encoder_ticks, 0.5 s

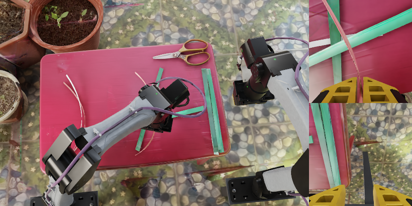R joints 8 89 72 -74 0 8, 259 -272 132, -1 0 -100, 1 -100 0, 26. L joints -54 115 88 -63 0 -38, 222 4 62, 0 0 -100, -28 -96 0, 2. Camera 0 27 1013, 30 -3 -95, -9 -100 0
2142,3057,2863,1209,2048,2139,26,1434,3360,3049,1335,2047,1617,2

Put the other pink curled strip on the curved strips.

2142,3057,2863,1209,2048,2139,27,1464,3312,2971,1359,2049,1644,0
